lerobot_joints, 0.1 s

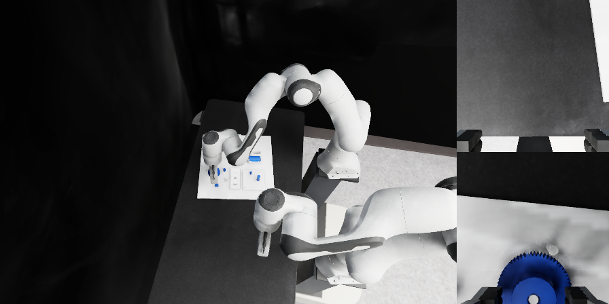R joints -12 45 27 -109 -31 146 64, 596 -85 34, 0 2 -100, 26 -96 -2, 47. L joints 0 -37 1 -159 0 119 46, 324 256 301, -4 0 -100, 0 -100 0, 78. Camera 400 562 1298, 10 -52 -85, -98 -18 0
{"right_j1.pos": -11.9, "right_j2.pos": 44.7, "right_j3.pos": 26.9, "right_j4.pos": -108.6, "right_j5.pos": -31.2, "right_j6.pos": 145.9, "right_j7.pos": 64.5, "right_grip.pos": 61, "left_j1.pos": 0.3, "left_j2.pos": -37.1, "left_j3.pos": 0.7, "left_j4.pos": -158.8, "left_j5.pos": 0.5, "left_j6.pos": 119.2, "left_j7.pos": 45.6, "left_grip.pos": 100}

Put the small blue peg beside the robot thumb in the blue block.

{"right_j1.pos": -15.1, "right_j2.pos": 39.4, "right_j3.pos": 28.1, "right_j4.pos": -110.4, "right_j5.pos": -29.3, "right_j6.pos": 142.8, "right_j7.pos": 63.8, "right_grip.pos": 63, "left_j1.pos": 0.3, "left_j2.pos": -37.1, "left_j3.pos": 0.7, "left_j4.pos": -158.8, "left_j5.pos": 0.5, "left_j6.pos": 119.2, "left_j7.pos": 45.6, "left_grip.pos": 100}
